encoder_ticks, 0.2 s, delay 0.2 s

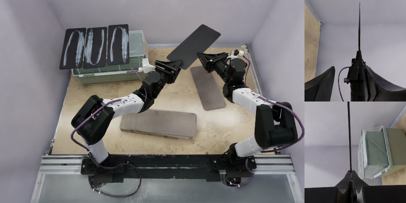R joints 6 85 44 42 -20 88, 432 -168 280, 90 43 0, 1 -2 -100, 2. L joints -44 99 56 42 -15 -88, 384 -62 263, 87 -50 -4, 3 -4 100, 47. Camera -177 51 966, 48 1 -88, -3 -100 -3
2118,3019,2553,2523,1820,3053,2,1544,3175,2690,2525,1876,1045,47

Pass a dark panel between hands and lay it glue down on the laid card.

2118,3017,2550,2511,1814,3061,0,1532,3117,2633,2541,1853,1058,48
